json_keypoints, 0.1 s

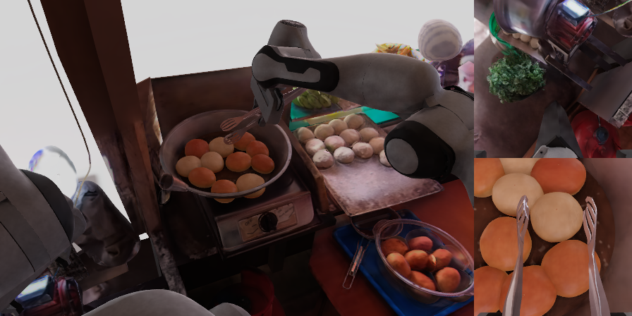R 701 22 264, -1 27 -96, 100 0 0, 57. L 154 512 408, 0 -1 -100, 75 -66 0, 78. Camera -242 279 983, 72 -15 -67, -20 -98 0
{"right": {"points": [701.9, -10.5, 379.6, 662.8, 21.9, 264.2, 739.8, 21.9, 263.9]}, "left": {"points": [154.0, 512.7, 527.6, 190.9, 479.7, 407.8, 117.2, 544.4, 407.4]}}

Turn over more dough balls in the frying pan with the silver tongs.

{"right": {"points": [702.2, -9.6, 378.5, 663.8, 23.0, 263.2, 739.9, 23.1, 262.9]}}
